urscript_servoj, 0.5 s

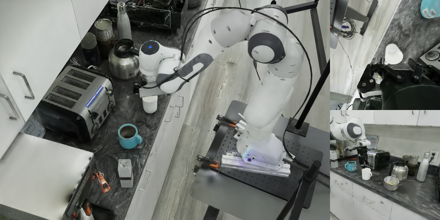R joints -14 -1 21 -139 -15 143 69, 506 39 108, 11 -14 -98, 79 61 0, 88. Camera -20 952 1315, 27 -56 -78, -90 -44 0
servoj([-0.2463, -0.0170, 0.3672, -2.4321, -0.2537, 2.5039, 1.2091])
rq_move(0)

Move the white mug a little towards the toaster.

servoj([-0.2585, 0.0785, 0.3595, -2.4381, -0.3501, 2.5898, 1.2793])
